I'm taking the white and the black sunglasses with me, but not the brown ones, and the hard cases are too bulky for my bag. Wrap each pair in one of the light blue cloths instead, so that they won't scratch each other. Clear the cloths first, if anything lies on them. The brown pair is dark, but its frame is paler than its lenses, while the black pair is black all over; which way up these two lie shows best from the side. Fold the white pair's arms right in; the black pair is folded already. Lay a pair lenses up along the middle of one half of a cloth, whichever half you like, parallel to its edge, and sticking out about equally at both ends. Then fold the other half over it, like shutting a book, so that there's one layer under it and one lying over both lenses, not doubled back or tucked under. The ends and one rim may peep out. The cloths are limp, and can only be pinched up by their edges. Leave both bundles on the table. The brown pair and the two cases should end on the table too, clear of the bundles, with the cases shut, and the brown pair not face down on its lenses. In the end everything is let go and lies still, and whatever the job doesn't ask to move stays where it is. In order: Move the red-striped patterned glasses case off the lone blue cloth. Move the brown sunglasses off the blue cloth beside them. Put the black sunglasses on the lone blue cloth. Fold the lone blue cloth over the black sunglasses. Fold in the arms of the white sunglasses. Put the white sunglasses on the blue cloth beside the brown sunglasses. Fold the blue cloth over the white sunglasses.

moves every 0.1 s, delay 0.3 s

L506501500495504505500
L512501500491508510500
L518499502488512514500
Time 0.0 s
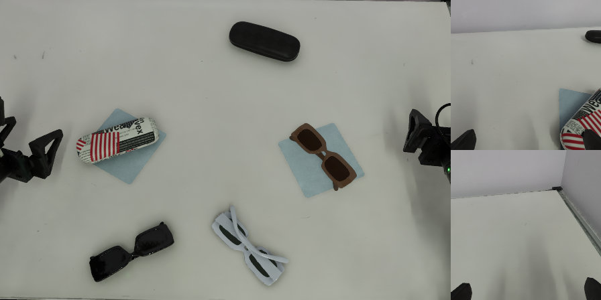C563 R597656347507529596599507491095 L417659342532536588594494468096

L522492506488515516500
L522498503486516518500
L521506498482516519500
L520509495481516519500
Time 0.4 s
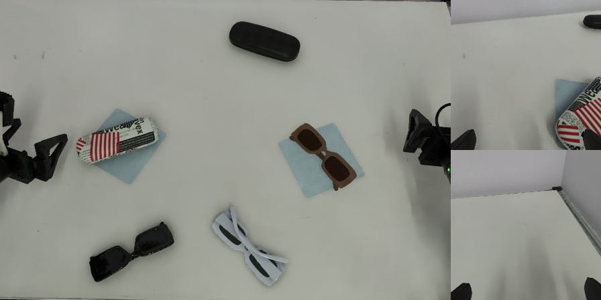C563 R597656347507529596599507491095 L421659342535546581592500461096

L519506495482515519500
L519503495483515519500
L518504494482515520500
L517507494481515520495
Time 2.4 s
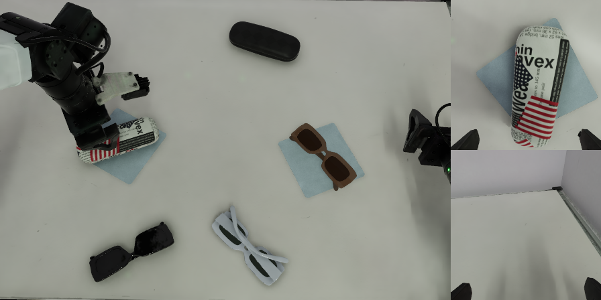C563 R597656347507529596599507491095 L446662343505600507541505409090

L500496491493504506500
L496496490495502504500
L497494492497502503500
L499494495498502502500
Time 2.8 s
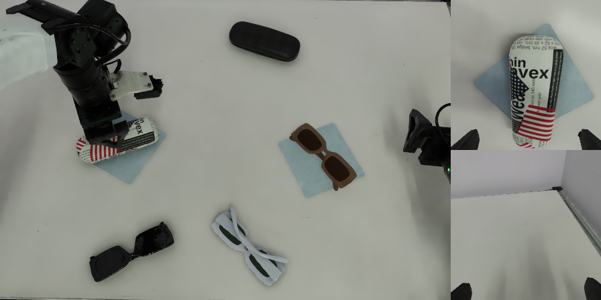C563 R597656347507529596599507491095 L449663344499600501535502407090

L500494496
L501495497
L501496499
hold
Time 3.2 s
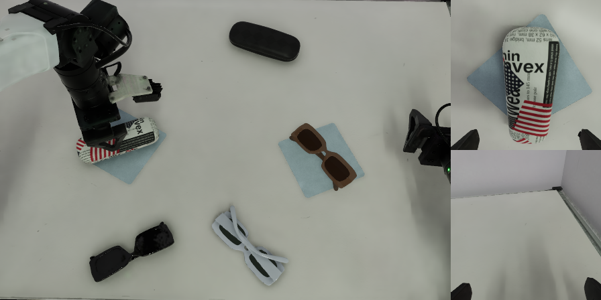C563 R597656347507529596599507491095 L448662343497600499535500406090

hold
hold
hold
hold
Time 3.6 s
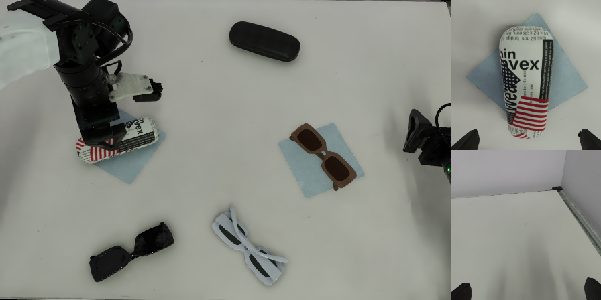C563 R597656347507529596599507491095 L449661342496600499534500406090

hold
hold
hold
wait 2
L502513502
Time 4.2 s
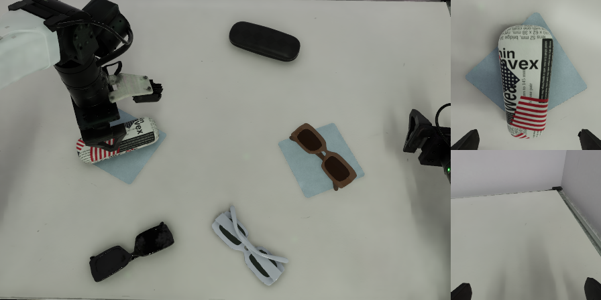C563 R597656347507529596599507491095 L449661342496600498533500406090

L503523503500499499500
L504530503
L503534501499498500500
L502531498
L501523497
L501519497
L500517495
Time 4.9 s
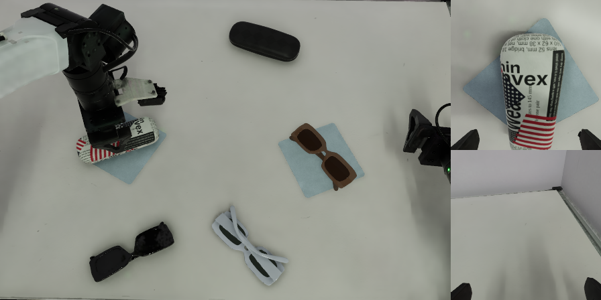C563 R597656347507529596599507491095 L450668344496600499533500406090

L499518494
L499520493
L499519493
L499519493
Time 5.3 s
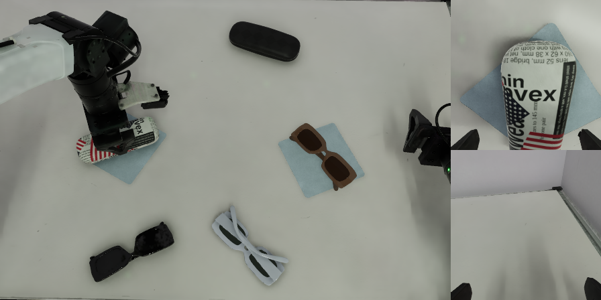C563 R597656347507529596599507491095 L450671345497600500533501406090

L499517492
L499513493
L499511493
L498509493498498501495
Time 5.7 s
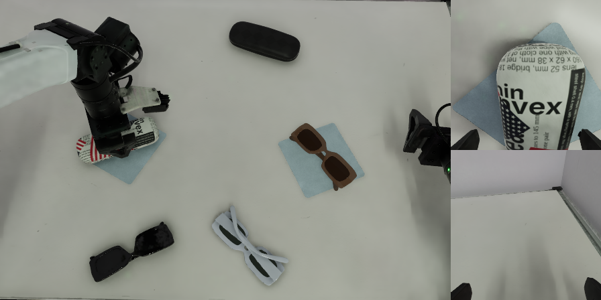C563 R597656347507529596599507491095 L450674345497600500533501406090

L498509492498498501495
L498509492498498501492
L498508493498498501492
L499504496499499500492
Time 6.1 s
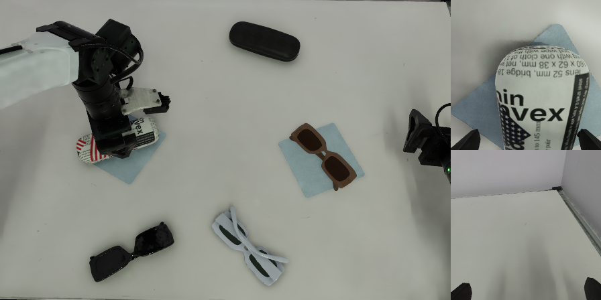C563 R597656347507529596599507491095 L450675345497600500534501406085

L500501499500499500492
L500500499500500500492
L500499500500500500492
L500499500500500500492
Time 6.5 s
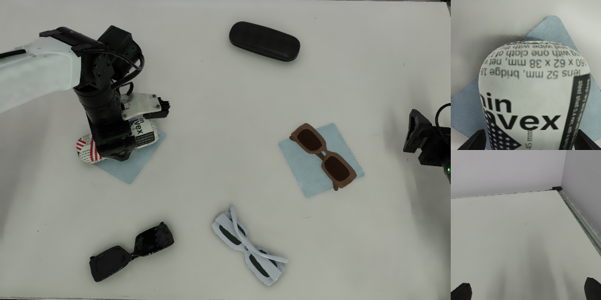C563 R597656347507529596599507491095 L450677343496600498535500406075

L500499500500500500492
L500499500500500500492
L500499499500500500492
L500499500500500500492
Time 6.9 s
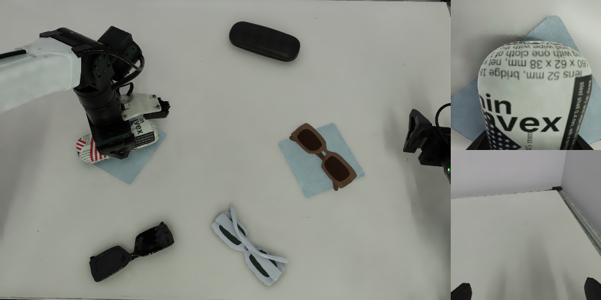C563 R597656347507529596599507491095 L450677343496600498535500406063

L499499500500500500492
L500499500500500500495
L500499500500500500495
L500499500500500500506
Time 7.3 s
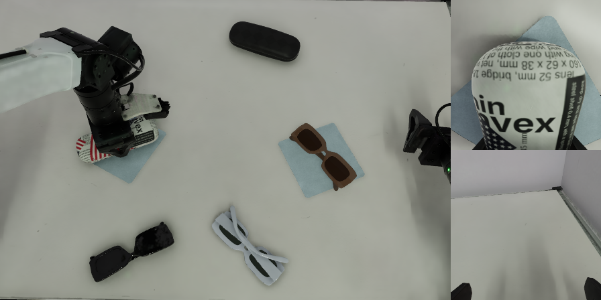C563 R597656347507529596599507491095 L450677343496600498535500406058

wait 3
R493501500495498499500 L499484500
R486501500491495497500 L498470501
R481500500488494496500 L497457502
R474495503487491495495 L486454512502496499500
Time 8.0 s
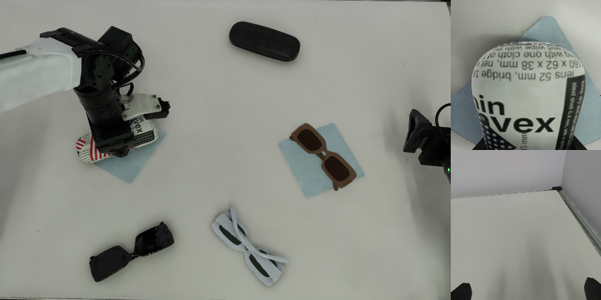C563 R597657347507530595599507491095 L450677343496600498535500406058

R472499502484490494495 L475455520503493498500
R477505500483492494500 L471462521503493498500
R478508497482492493500 L463468525504491498500
R479508496483492493500 L462473526504491498500
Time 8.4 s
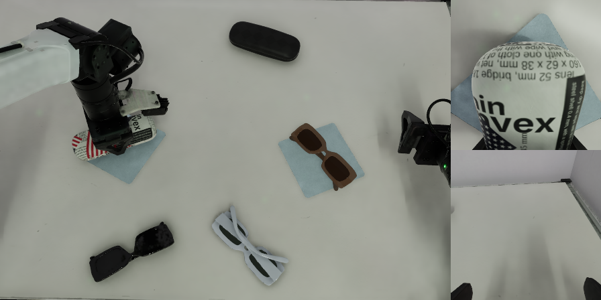C563 R591655347502539592600504497091 L449672343494600495536498407058

R478505496483492493500 L461477527504492498500
R484501498488494495500 L471479523504494498500
R484499498489494495495 L470483524504494498500
R483499497488494495495 L469488523503494499500
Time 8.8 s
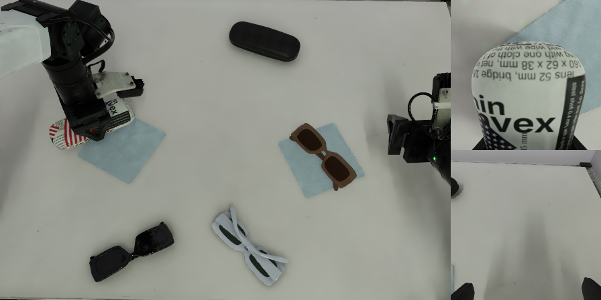C563 R584658346497554584600499504091 L437668349495600494548497412058

R479497498487492494500 L463491526502493499500
R482495500490493495500 L469494522502494499500
R483499498488493495500 L466498522501494499500
R481504495485492494500 L466499520500494500500
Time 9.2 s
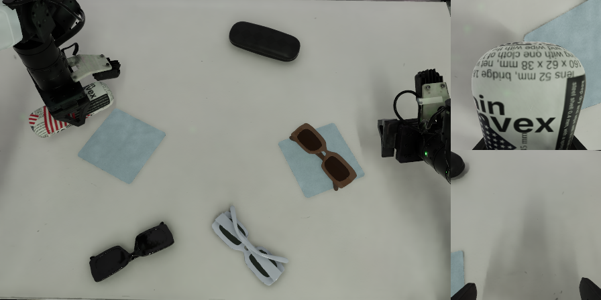C563 R579659346495563577599496510087 L428665355496600497555500416058

R478504496484491494500 L465498524501494499500
R473504496482490493495 L470509521501495499500
R471507493479489492495 L475519515501496499500
R468508492476488492494 L487530509
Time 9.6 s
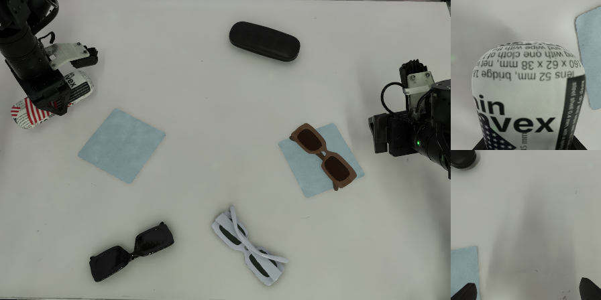C563 R574658347493571570598493516087 L418666361497600497562500421058

R468509489474487491500 L495538508
R469509487473487491500 L498531506
R470509484472487490500 L498520507
R471509482472486490495 L499507508503502499500
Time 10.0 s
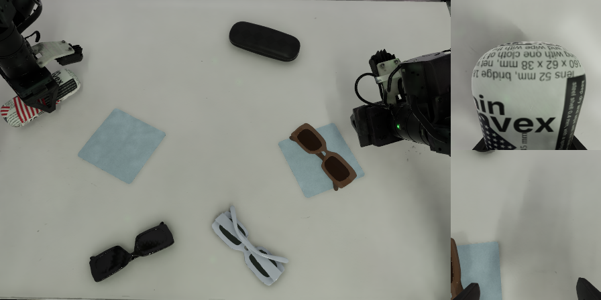C563 R565658348491583556596492527080 L412673363497600495566499425058

R472509481472486490495 L499502508503502499500
R483508480478490492500 L499502508503501499500
R485506479479490493500 L498501503
R487505479480491493500 L498501499
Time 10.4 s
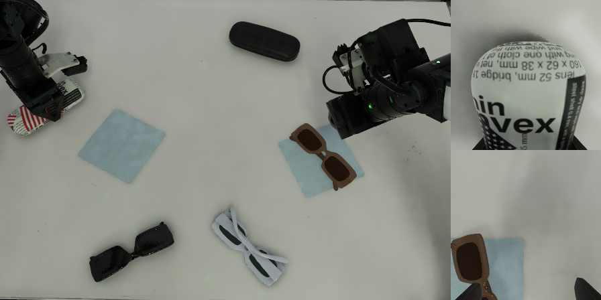C563 R554659348493593536591492540075 L412678364497600496565499424058

R483502484481491493500 L498501499
R486502486486492495500 L498501500
R490503482486493495495 L498501500
R494502482487494495495 L498501499
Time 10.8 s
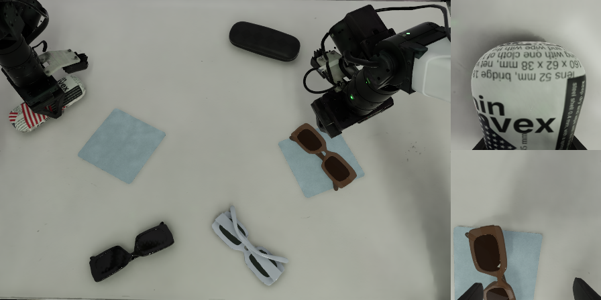C563 R549660347495598521588494547075 L412678365497600497565500424058

R491499488488494496500 L498501500
R490501488488494496500
R490502486488494496500
R491501485488494496500
